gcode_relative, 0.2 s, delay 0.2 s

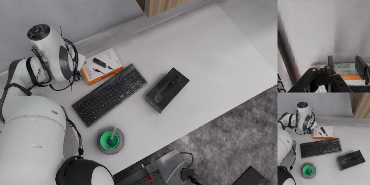R 745 -29 41, 5 -1 -100, 100 -3 5, 40. Camera 302 -132 776, 28 -15 -95, -48 -88 0

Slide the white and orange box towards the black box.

G91 G1 X0.4 Y-0.2 Z0.7 A0.0 B0.0 C0.0 S40.2
